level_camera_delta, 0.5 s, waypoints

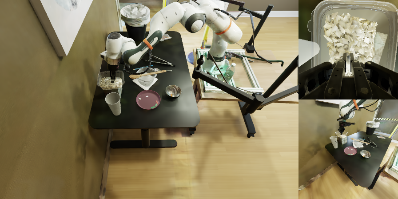R -257 859 808, -19 98 -6, -18 3 98, 10. Camera 1037, 0 80 60, 100 0 0

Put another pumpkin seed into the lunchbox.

R499493505501499501490
